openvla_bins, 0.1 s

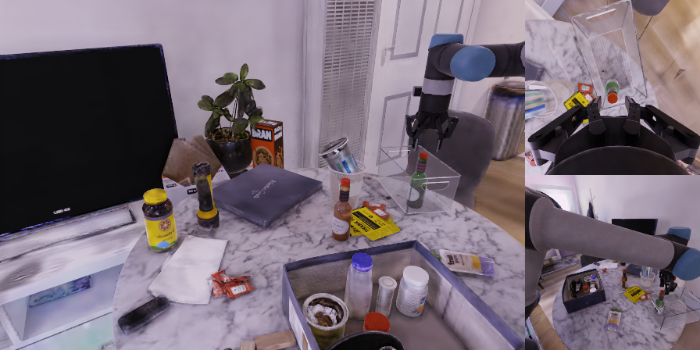R 481 -88 985, 3 90 44, 98 6 -19, 48. Camera 582, -3 -90 -44

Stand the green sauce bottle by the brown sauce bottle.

128 133 130 128 128 128 144
